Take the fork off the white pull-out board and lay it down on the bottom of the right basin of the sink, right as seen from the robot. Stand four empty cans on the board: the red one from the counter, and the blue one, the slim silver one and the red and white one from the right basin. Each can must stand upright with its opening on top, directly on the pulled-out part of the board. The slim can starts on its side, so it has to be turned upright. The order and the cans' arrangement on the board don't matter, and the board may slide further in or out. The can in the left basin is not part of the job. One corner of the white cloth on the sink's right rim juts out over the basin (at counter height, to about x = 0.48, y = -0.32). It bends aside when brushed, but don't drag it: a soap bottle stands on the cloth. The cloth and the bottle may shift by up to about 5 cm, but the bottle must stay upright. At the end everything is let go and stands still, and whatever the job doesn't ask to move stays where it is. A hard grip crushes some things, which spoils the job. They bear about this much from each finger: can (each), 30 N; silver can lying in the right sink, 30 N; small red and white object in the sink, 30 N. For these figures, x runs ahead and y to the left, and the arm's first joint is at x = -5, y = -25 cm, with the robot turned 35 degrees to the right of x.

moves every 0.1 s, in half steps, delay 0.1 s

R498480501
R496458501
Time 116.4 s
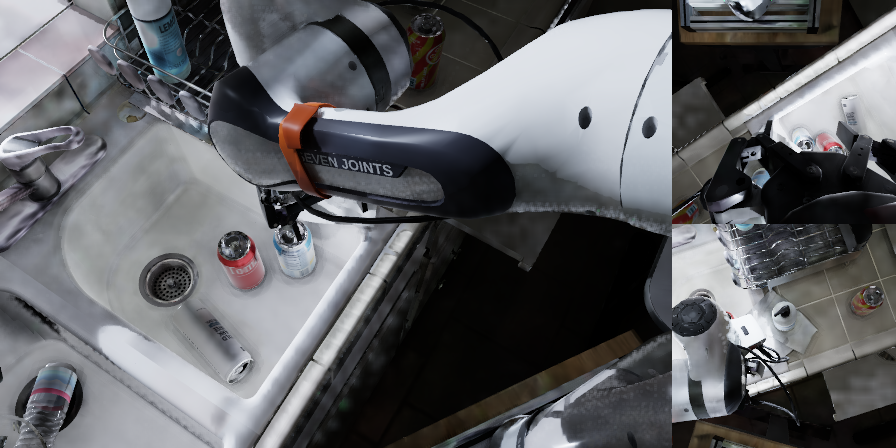C560 R499661341516597483409507459087e571562272

R466450509501504502500
R437448515501510502500
R396470525508532504500
R366494531512552506500
R351522535516568507500
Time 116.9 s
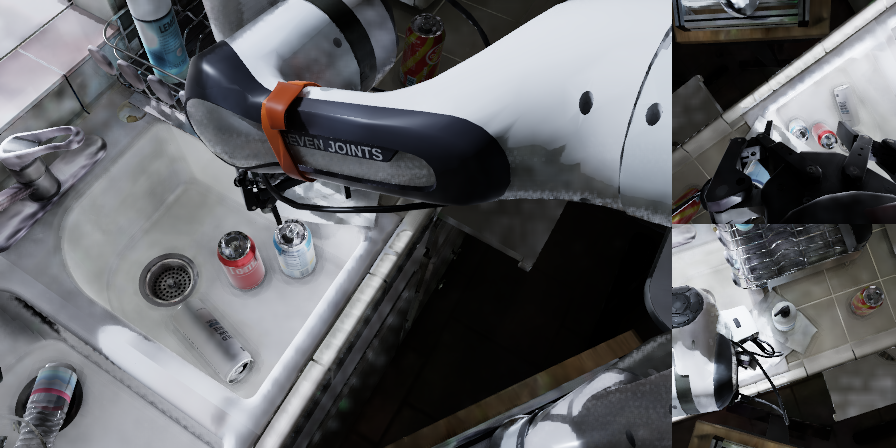C560 R489654344511598487405507470087e568562276

R352540540519578508500
R369548539518576506500
R385550539518572503500
R406552537518564501500
R420556534520560499500
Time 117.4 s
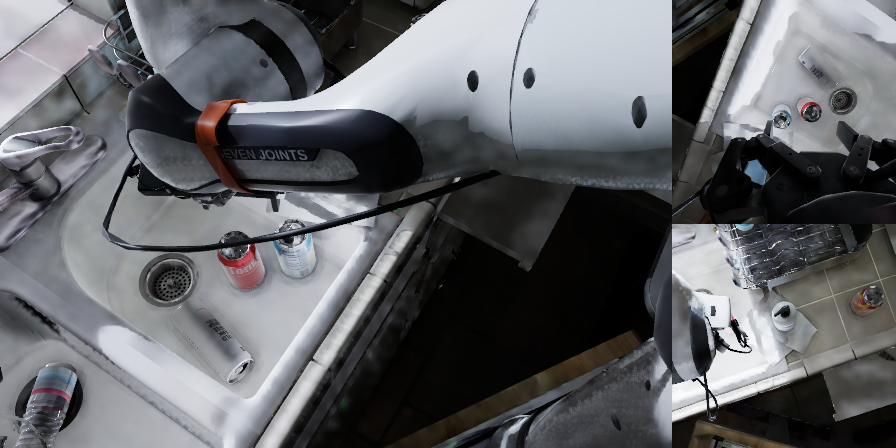C560 R467663349503600495401504516087e560564287

R436566532519560498500
R444574530520560496500
R455590531522564495500
R463604530522570492500
R474630531521566494500
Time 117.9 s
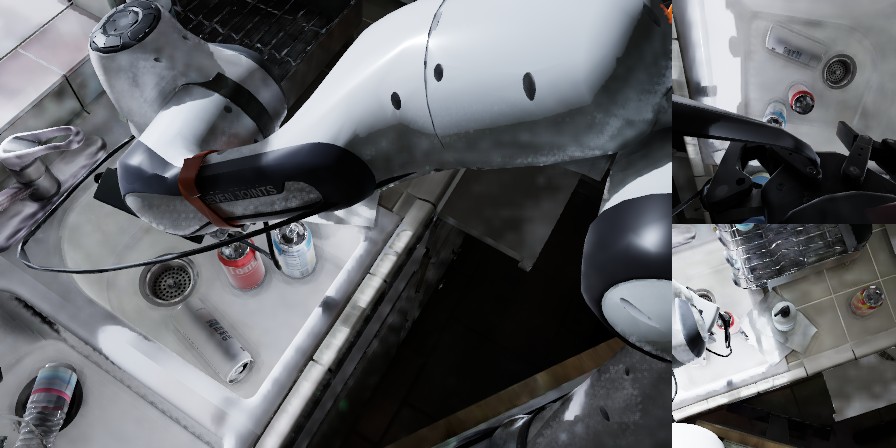C560 R459678353507600507415502553087e552568297

R482650532518562493500
R491638530512542496500
R496620527507526497500
R496572521504512499500
R493530516504506502500
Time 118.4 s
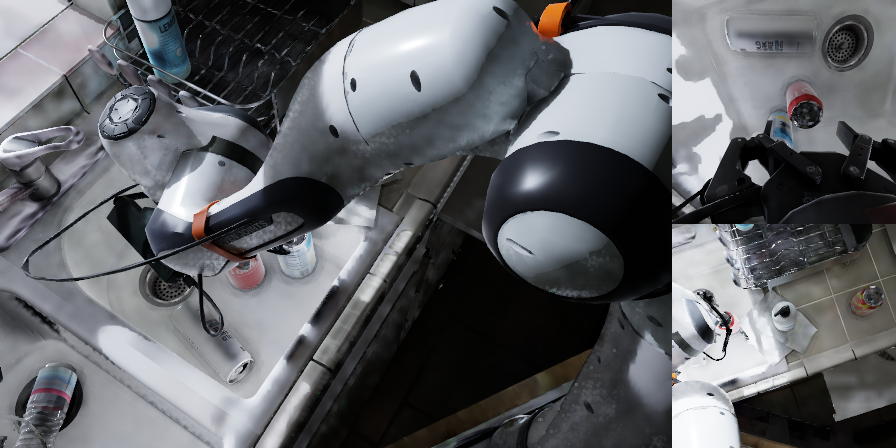C560 R459703356513599510432502573087e543574307

R490502513
R489488512
R490488510
R493490508
R496494508
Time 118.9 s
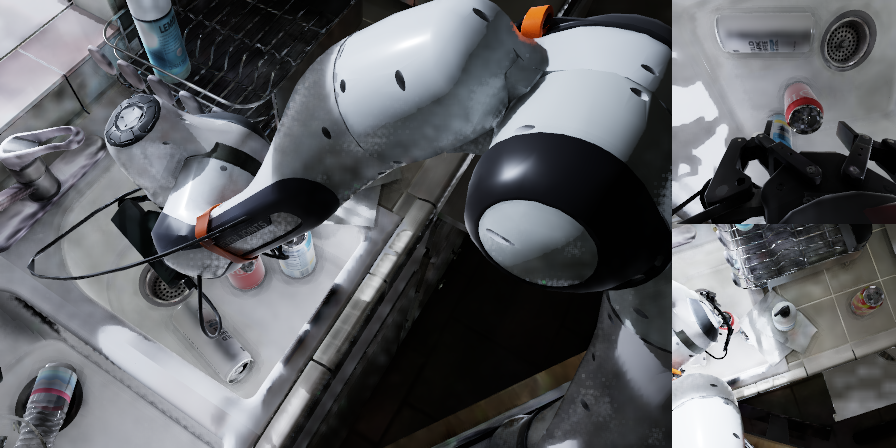C560 R458703357512599511432500574087e542576308

R499496506
R501498504
hold
hold
hold
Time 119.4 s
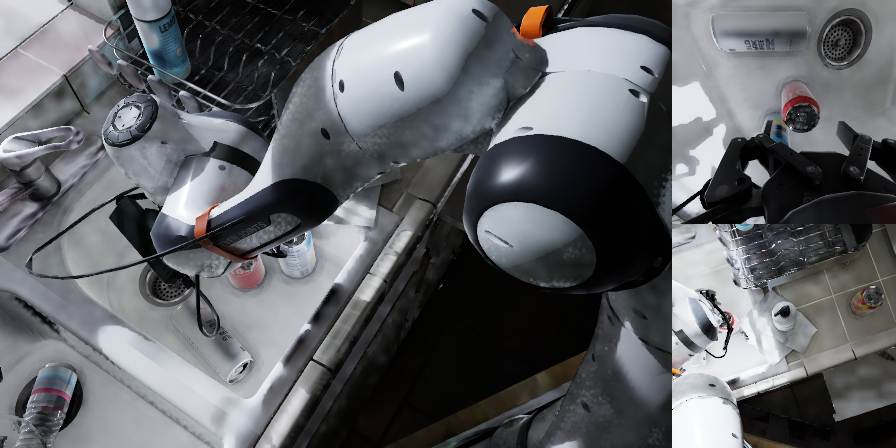C560 R457703358512598512433499574087e541576309

hold
R500522503
R497544505
R496568508
R498588507
R501590507
R502584506
R501568504
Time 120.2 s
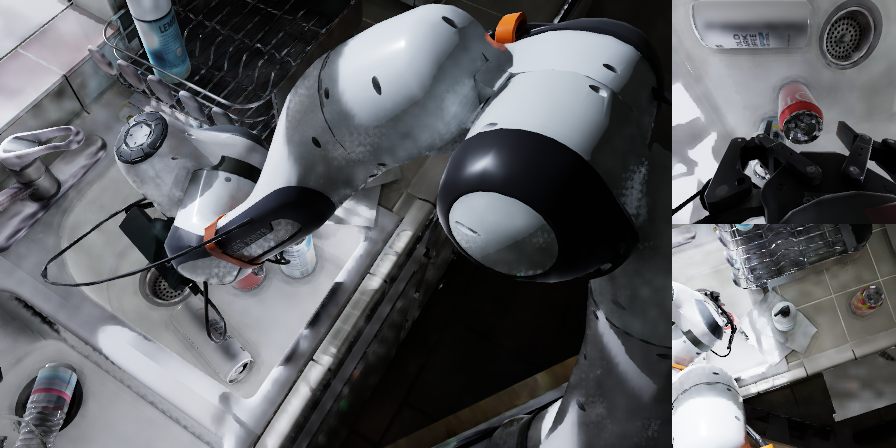C560 R458714360512598513432499574087e538580312

R500552503
R496534501
R494520499
R494512499499500498475
R493510501499500498475
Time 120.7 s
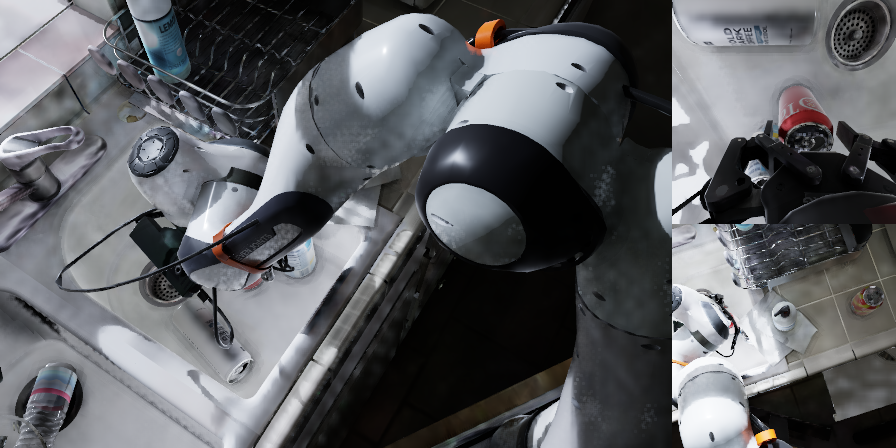C560 R459719360512598513432499574084e536582315

R496510501499500498478
R496510501499500498489
R498510501
R498510501
R505494496
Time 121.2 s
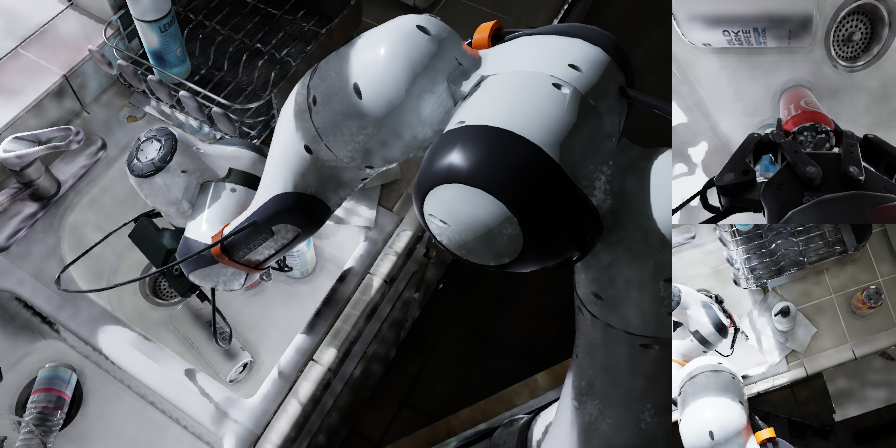C560 R458720360512598512432499574062e536583315

R509476492
R511446494
R511420494
R508394494
R508382488
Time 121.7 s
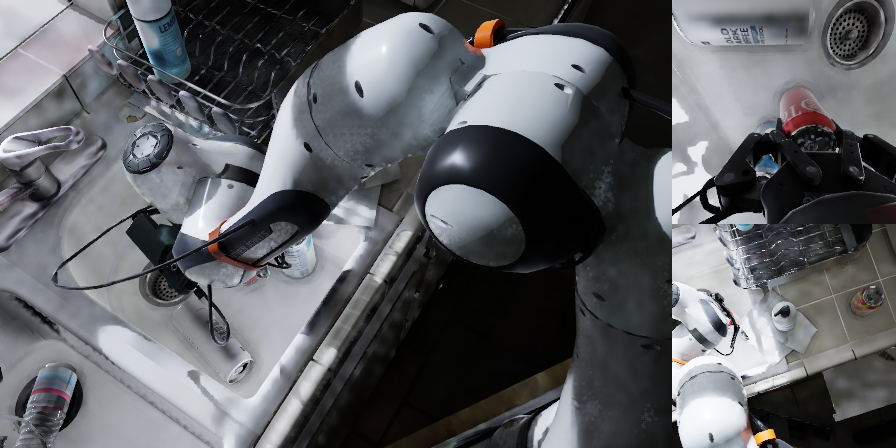C560 R457715362513598514433499574062e537581313

R510406484
R513438484
R516468485493498501500
R517486483493498501500
R516490482493498501500
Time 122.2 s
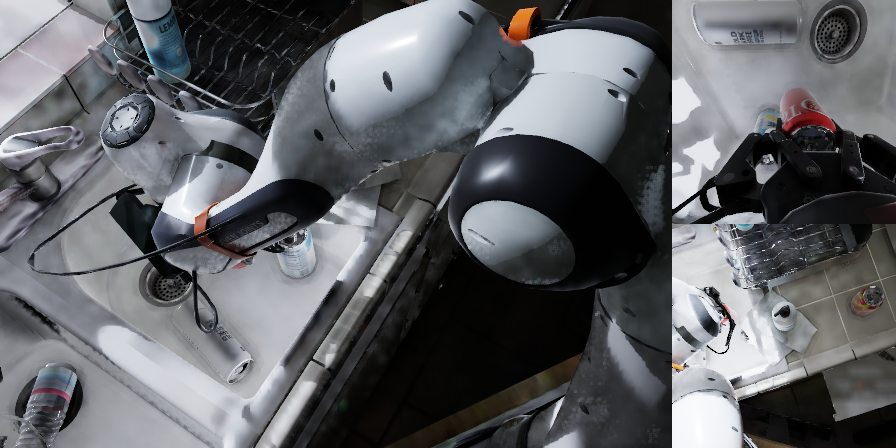C560 R457704362513598515433497574062e540577309

R516490482493498501500
R513490484494498499500
R511488488
R508490494
R505492496
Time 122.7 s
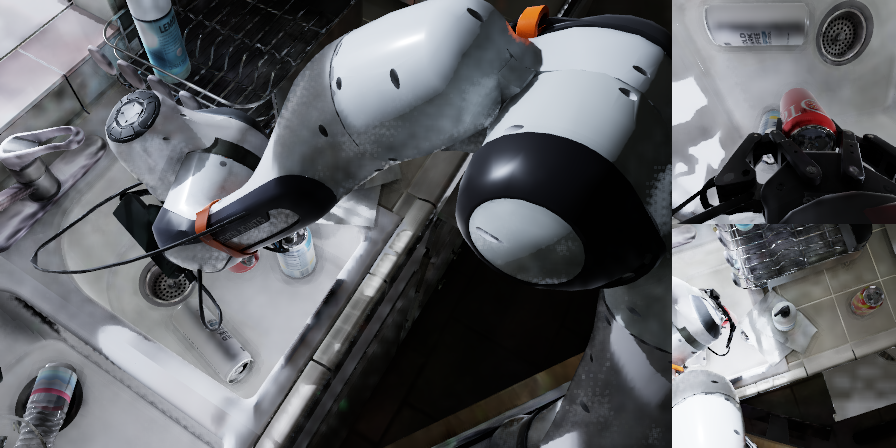C560 R458703360513598512432500574062e541576309

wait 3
R498504501
R497504503
R497504503
R497504503
R497504503
R497504503
R497504503
R497476497
R498450494
R510406484500504500500
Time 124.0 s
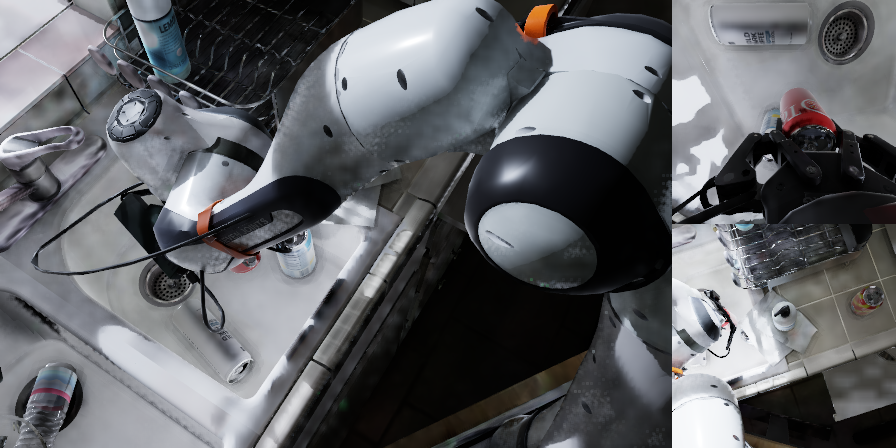C560 R459702360513598512433500574062e543574306

R525368474501504502500
R559350471501510502500
R589346470503512500500
R628364471503518500500
R652382472503524500500
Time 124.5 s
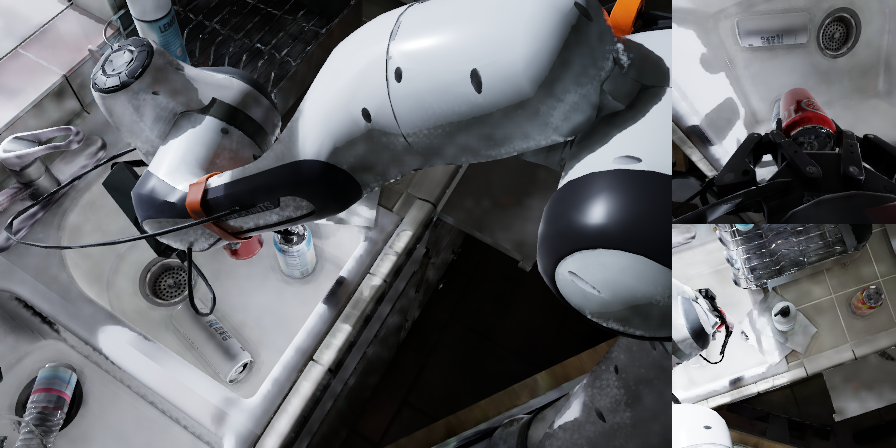C560 R466679356514599510438501578062e553568295

R673406476503528500500
R684422480503532500500
R690436483504532502500
R690446487504534502500
R690454493504534502500
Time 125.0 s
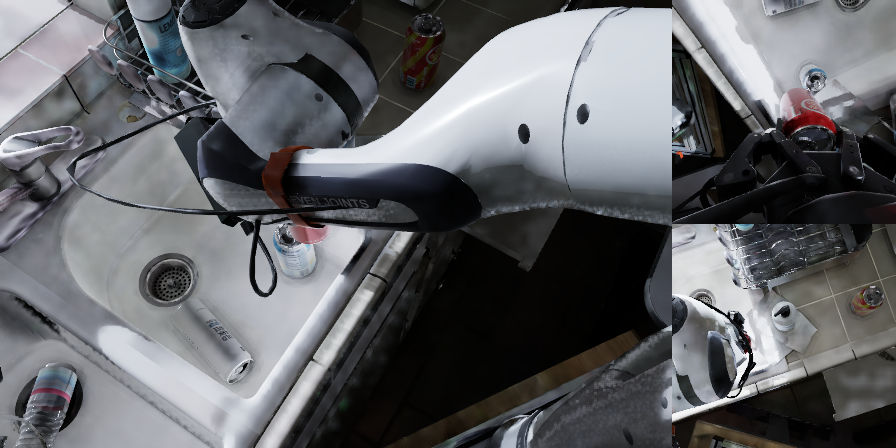C560 R497664354517598507455502589062e570563274

R688458497504534502500
R686466507504534505500
R682474515504534505500
R676484530504534505500
R675494544504532502500
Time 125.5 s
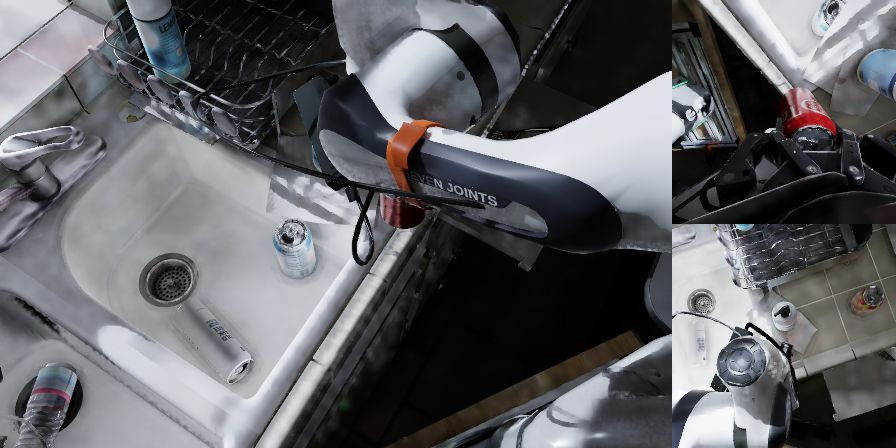C560 R530658357517599503476501597062e580564259

R667510563504532499500
R662522580503532497500
R646548588503528497500
R632570594503524497500
R608606585502520496500
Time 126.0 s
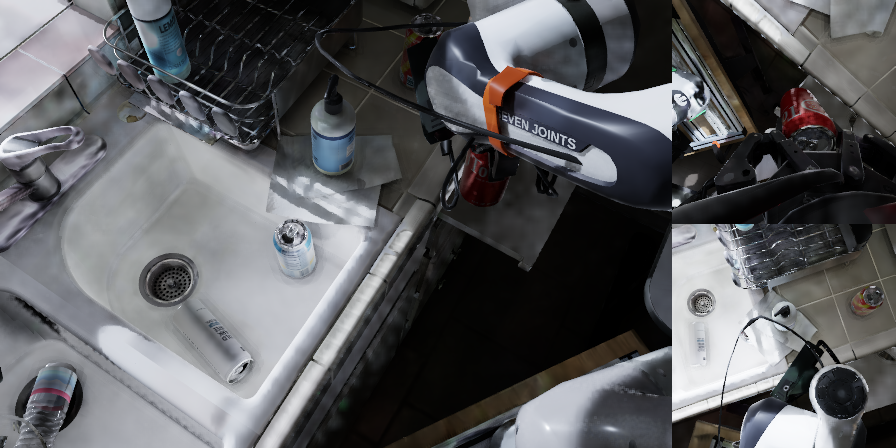C560 R559662369515599500497500600062e580564259

R590632576501516494500
R561644556501508494500
R541646541501504494500
R523620528503502495500
R514594520503502495500
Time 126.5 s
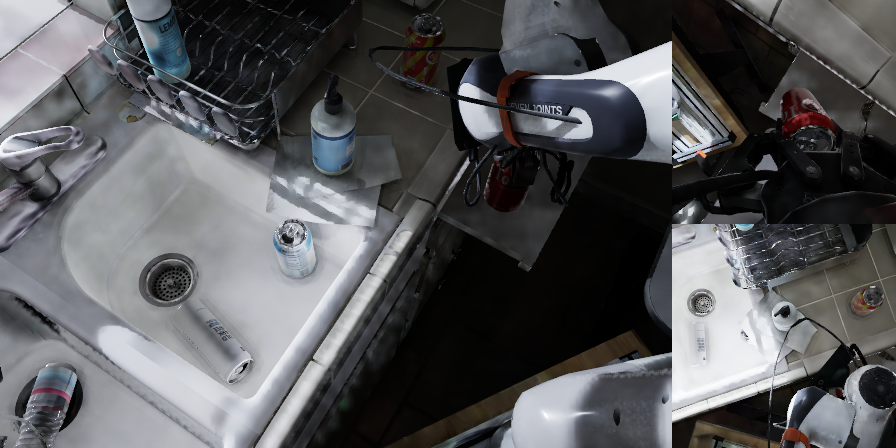C560 R570686377516599498504502600062e577562275

R508564517505502496500
R507544515506502495500
R509530514506502495500
R507524512506500495500
R507516512505500496500
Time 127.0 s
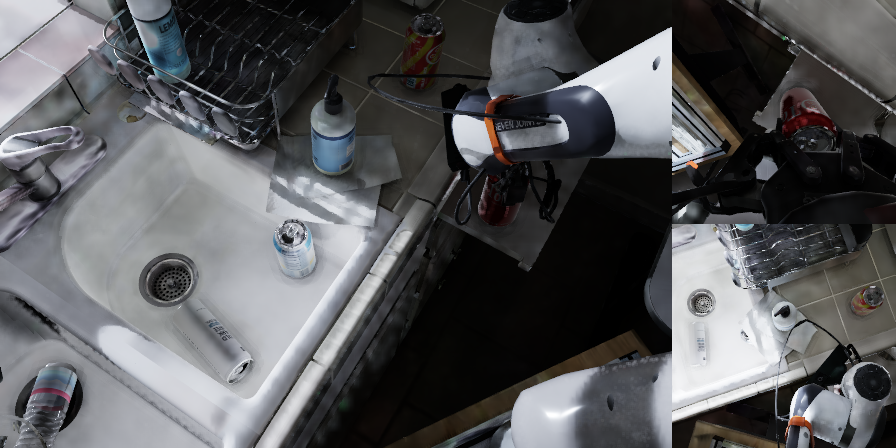C560 R570696378516599497504502600062e575562284

R507510512505500496500
R509506511505502496500
R507504512507502497500
R507502512507502497524
R507502512507500497524
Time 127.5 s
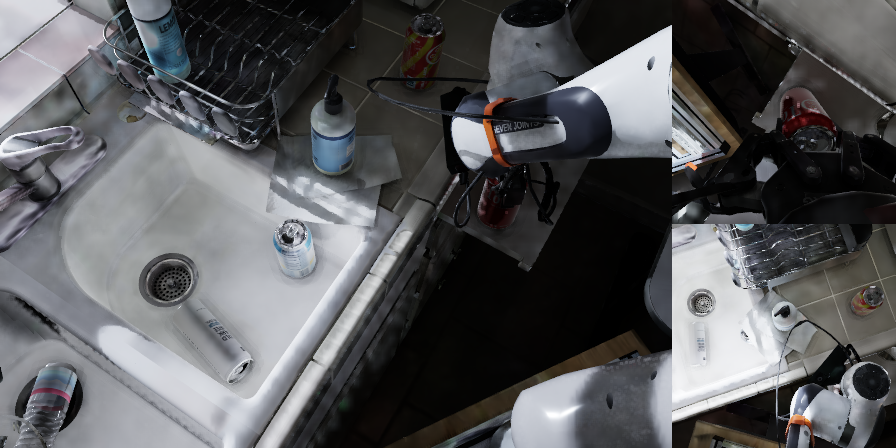C560 R570697378516599498504502600065e575562285

R506502508505500496521
R505502503502500499512
R504502502
hold
hold
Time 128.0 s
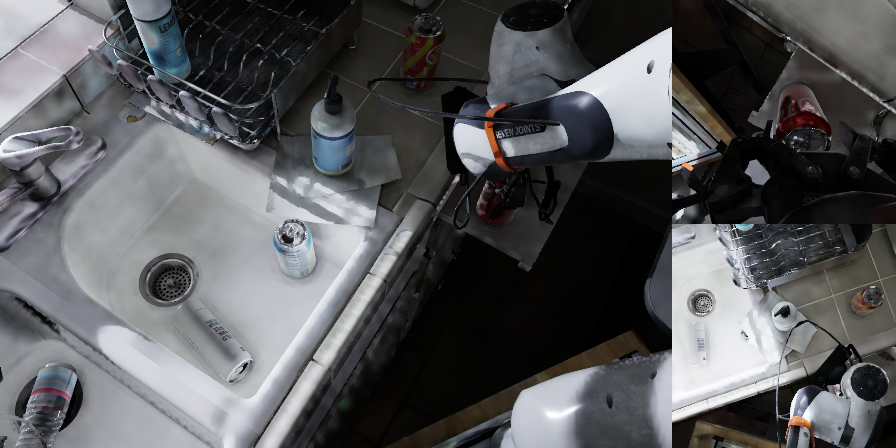C560 R571697379517598499505500600087e575562285

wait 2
R498472501
R498444501
R498422501
R500404500
R513412516
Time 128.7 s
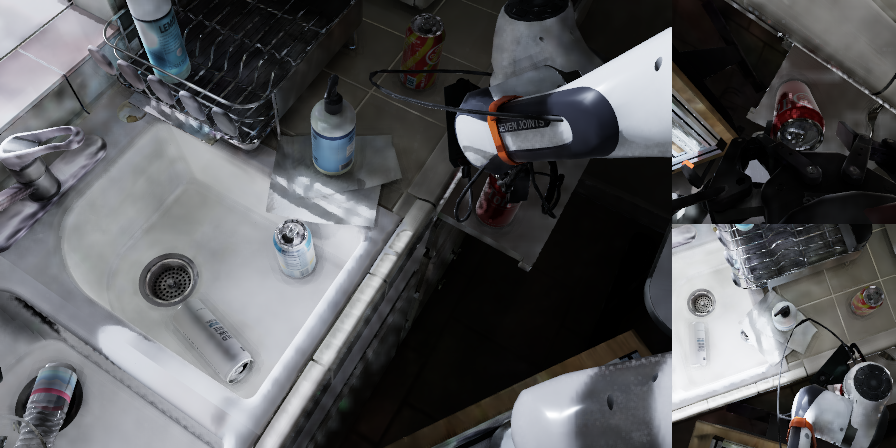C560 R573691381518598500505499600087e576562283

R524426532498496504500
R546442566496490514460
R564454592495486522460
R579474616493480529460
R583492631491478533469
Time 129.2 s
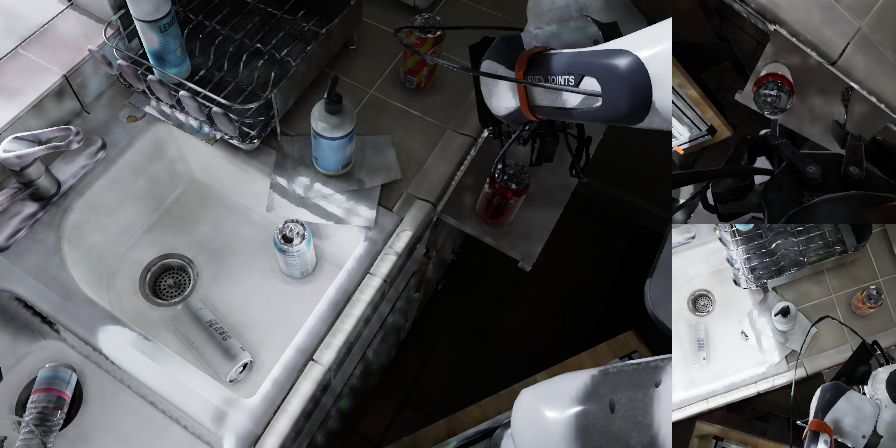C560 R582679392512599504500496600064e577563285

R578516638491476533478
R572534643489474534488
R556550632488476530500
R543558620489478527500
R522570598491482520500
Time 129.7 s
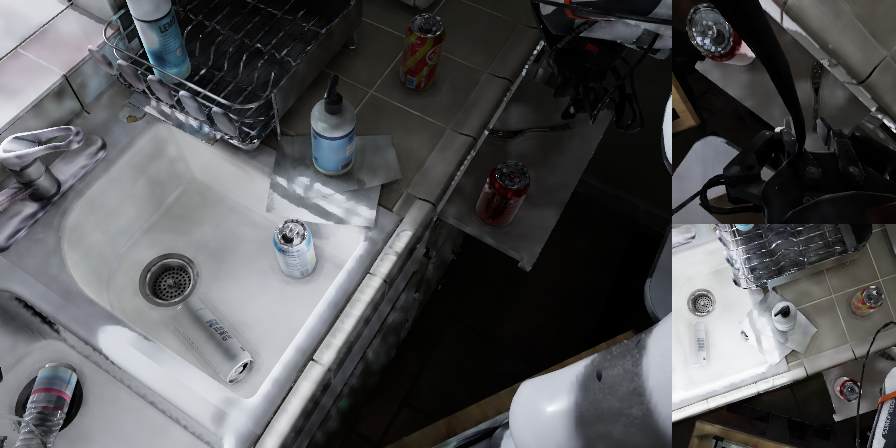C560 R599684413494600501489498599041e578568306

R506576577494484518500
R490574552496488514500
R478570533497492513500
R475542523499494511500
R475518520500496510500
